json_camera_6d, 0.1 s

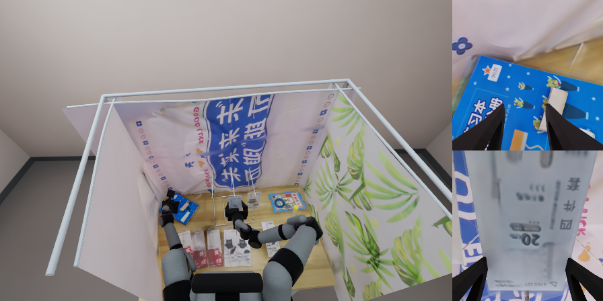R 51 296 1179, -9 -56 83, -100 8 -5, 74. L -326 336 1365, 19 -11 98, 97 15 -17, 38. Camera 1316, -3 -68 -74
{"right": {"position": [0.051, 0.296, 1.179], "rotation": [0.043, 0.827, 0.560, -0.995, 0.084, -0.046], "gripper": 0.074}, "left": {"position": [-0.326, 0.336, 1.365], "rotation": [0.128, -0.983, -0.135, 0.974, 0.150, -0.170], "gripper": 0.038}}

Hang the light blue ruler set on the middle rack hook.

{"right": {"position": [0.052, 0.298, 1.180], "rotation": [0.046, 0.829, 0.558, -0.995, 0.085, -0.045], "gripper": 0.070}, "left": {"position": [-0.330, 0.330, 1.364], "rotation": [0.104, -0.986, -0.134, 0.980, 0.125, -0.157], "gripper": 0.039}}
